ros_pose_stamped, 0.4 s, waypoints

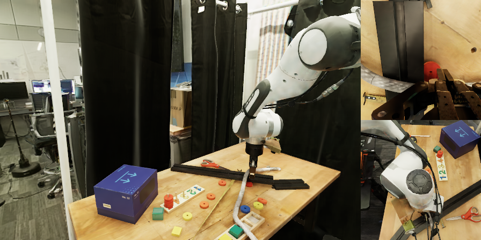R 509 -325 56, -2 0 -100, -41 91 1, 0. Camera 143 480 537, 70 -67 -24, -70 -71 -2
pose: {position: {x: 0.5092, y: -0.3246, z: 0.0558}, orientation: {x: 0.210, y: -0.978, z: -0.003, w: 0.008}}
gripper: {position: 0.0000}

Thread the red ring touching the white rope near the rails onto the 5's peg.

pose: {position: {x: 0.5175, y: -0.3237, z: 0.0547}, orientation: {x: 0.213, y: -0.977, z: -0.001, w: -0.001}}
